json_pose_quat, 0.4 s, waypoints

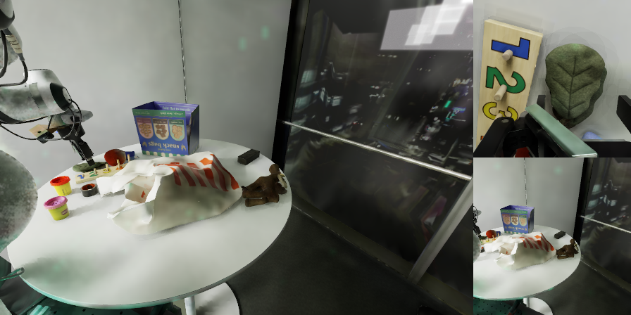R 470 513 35, 14 -6 -99, 26 97 -2, 74. Camera 33 -321 426, 84 33 -43, 39 -92 4
{"arm": {"position": [0.470, 0.513, 0.035], "rotation": [0.072, 0.131, 0.989, -0.019], "gripper": 0.074}}

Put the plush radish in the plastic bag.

{"arm": {"position": [0.468, 0.513, 0.017], "rotation": [0.070, 0.123, 0.990, -0.013]}}
